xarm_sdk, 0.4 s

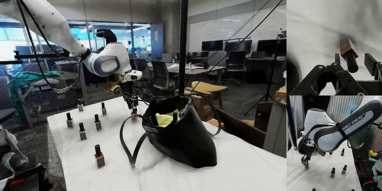R 657 178 69, 18 0 -98, 0 100 0, 47. Camera 322 -469 389, 50 80 -32, 84 -55 -5
arm.set_servo_cartesian([657.2, 177.7, 69.1, 179.8, 10.4, 179.8])
arm.set_gripper_position(461)

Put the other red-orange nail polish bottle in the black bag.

arm.set_servo_cartesian([664.5, 177.8, 64.7, 180.1, 12.0, 180.1])
arm.set_gripper_position(341)
